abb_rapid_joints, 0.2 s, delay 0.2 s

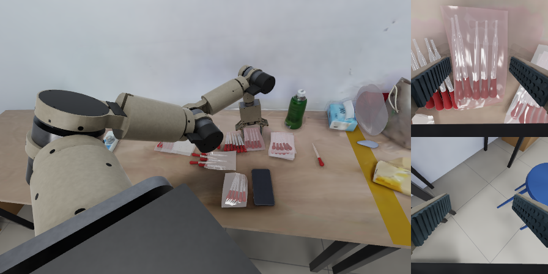R joints 118 -89 68 83 -10 -59 -153, 553 -425 -36, 67 0 -74, -2 -100 -1, 76. L joints -150 -92 99 -46 -8 90 -58, 619 457 18, 7 -6 -100, 77 -63 9, 74. Base. Head 52 52. Camera 148 45 684, 34 60 -72, 78 -61 -15
T_ROB_R: MoveAbsJ [117.7,-88.9,68.1,83.1,-10.3,-58.7,-153.1], vmax, fine, tool0;
T_ROB_R: g_MoveTo 75.6;
T_ROB_L: MoveAbsJ [-150.2,-91.8,98.8,-46.3,-8.1,90.3,-58.4], vmax, fine, tool0;
T_ROB_L: g_MoveTo 74.2;
Set_base [0.0,0.0,0.0];
Set_head [52.0,51.8];

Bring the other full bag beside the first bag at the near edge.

T_ROB_L: MoveAbsJ [-151.0,-92.0,99.8,-41.7,-8.6,86.9,-58.5], vmax, fine, tool0;
T_ROB_L: g_MoveTo 75.6;
Set_base [0.1,0.0,0.0];
Set_head [51.9,51.9];
